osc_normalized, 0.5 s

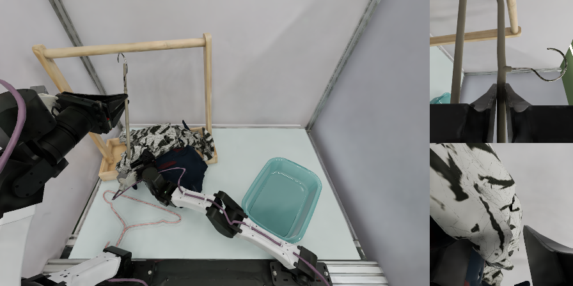R 428 310 132, 78 63 -1, 10 -11 99, 65. L 269 218 557, 98 -17 -7, 4 -18 98, 11. Camera -111 -7 825, 67 0 -74, 1 -100 0

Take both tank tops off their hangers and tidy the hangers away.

[-0.078, -0.332, 0.026, 0.005, -0.007, 0.020, -0.53, 0.000, 0.000, 0.000, 0.000, 0.000, 0.000, 1.00]
